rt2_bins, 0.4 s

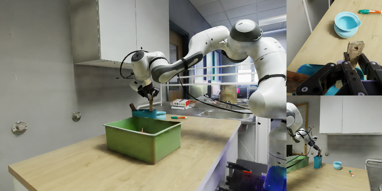R 657 -94 206, 27 -70 -66, -93 -38 3, 23. Camera 75 786 292, 59 -81 -6, -81 -59 -4

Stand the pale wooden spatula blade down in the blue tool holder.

0 128 129 123 129 127 129 254
